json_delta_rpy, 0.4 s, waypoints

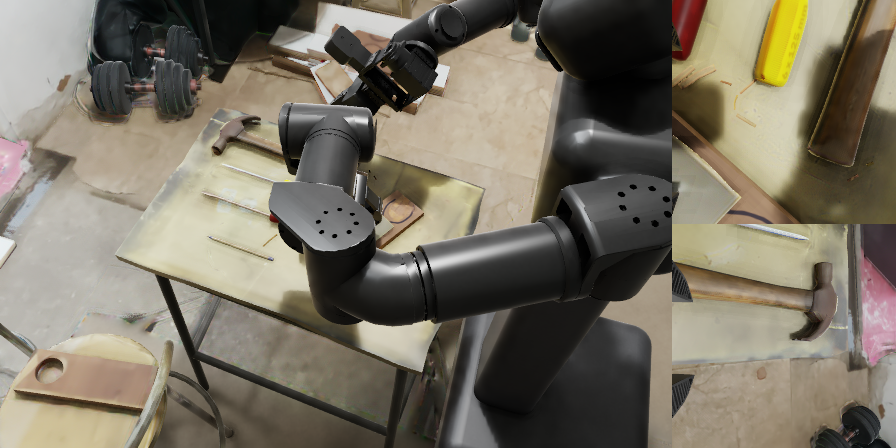R 461 -165 91, 63 -6 -78, -8 -100 0, 49. L 373 27 41, 3 -20 -98, -98 -19 0, 89. Camera 178 687 1023, 17 -54 -82, -95 -30 0

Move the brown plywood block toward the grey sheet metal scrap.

{"right": {"position": {"x": 0.3, "y": -0.2, "z": -0.1}}, "left": {"position": {"x": -35.0, "y": -8.3, "z": -3.2}, "rotation": {"roll": 1.7, "pitch": 0.2, "yaw": -28.4}, "grip": 0.98}}
